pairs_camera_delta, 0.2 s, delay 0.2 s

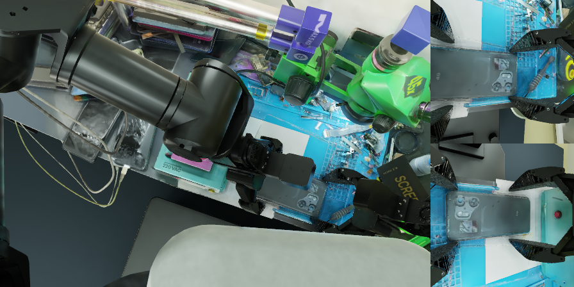R 211 115 828, -56 -4 83, 34 -92 19, 80. L 120 84 835, 42 33 84, -34 92 -19, 92. Camera 838, 0 -20 -98

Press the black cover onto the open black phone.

R: position x=+0 y=+0 z=+0 grip=-11 | L: position x=+0 y=-1 z=+0 rotation rx=+0.2 ry=+0.1 rz=+0.1 grip=-2
